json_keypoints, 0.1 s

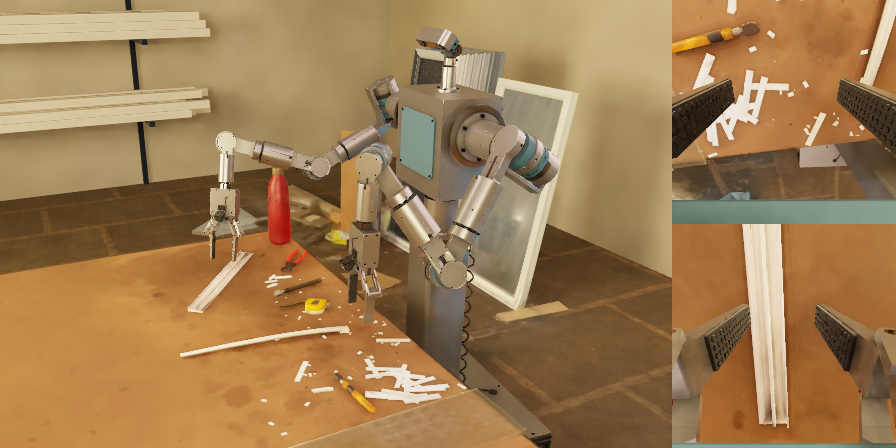R 616 -247 49, 13 20 -97, 82 -57 -1, 62. L 421 393 134, 4 -3 -100, -1 -100 3, 92. Camera 947 1676 859, -32 -88 -34, -94 34 0
{"right": {"points": [600.8, -270.4, 165.3, 582.4, -223.3, 48.9, 650.3, -270.0, 48.4]}, "left": {"points": [416.4, 396.9, 253.8, 420.0, 336.9, 135.8, 421.4, 449.0, 132.2]}}

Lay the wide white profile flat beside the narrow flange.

{"right": {"points": [601.1, -270.1, 165.2, 582.4, -222.2, 48.9, 651.7, -269.8, 48.5]}}
